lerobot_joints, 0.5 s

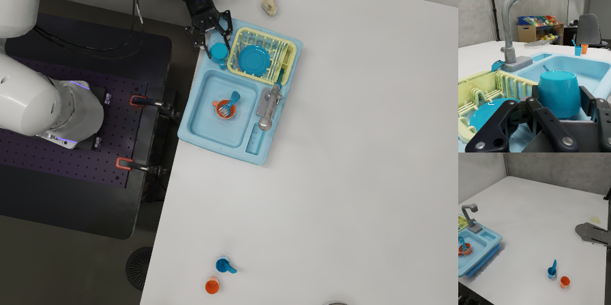R joints 72 59 -3 -105 -52 88 -10, 337 261 126, 54 -83 -10, -84 -54 -6, 56. Camera 434 -72 1053, -1 6 -100, 98 20 0
{"j1.pos": 72.1, "j2.pos": 58.9, "j3.pos": -3.2, "j4.pos": -105.4, "j5.pos": -52.3, "j6.pos": 88.0, "j7.pos": -9.6, "grip.pos": 63}

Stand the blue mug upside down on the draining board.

{"j1.pos": 72.2, "j2.pos": 58.3, "j3.pos": -3.1, "j4.pos": -106.0, "j5.pos": -52.3, "j6.pos": 87.8, "j7.pos": -9.5, "grip.pos": 84}
